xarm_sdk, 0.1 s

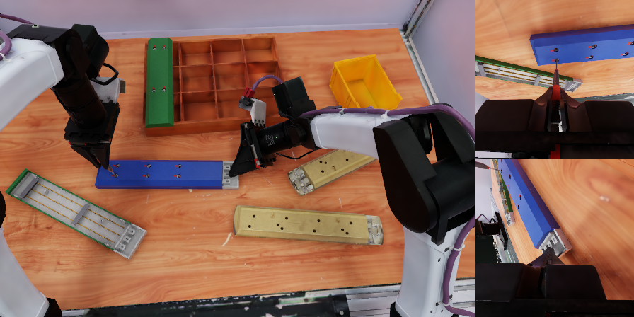R 332 -9 23, -3 84 -55, 46 -47 -75, 0. L 313 250 103, -7 -3 -100, -8 -100 4, 13. Camera 7 -1 697, 46 -2 -89, -1 -100 2
right.set_servo_cartesian([332.0, -8.9, 22.7, -126.0, -21.8, 17.0])
right.set_gripper_position(0)
left.set_servo_cartesian([313.2, 250.0, 102.7, 178.0, 4.0, -4.7])
left.set_gripper_position(126)

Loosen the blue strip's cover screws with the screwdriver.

right.set_servo_cartesian([327.2, -20.2, -4.5, -130.5, -19.0, 17.5])
left.set_servo_cartesian([316.6, 249.0, 101.5, 179.2, 4.3, 29.0])
left.set_gripper_position(0)
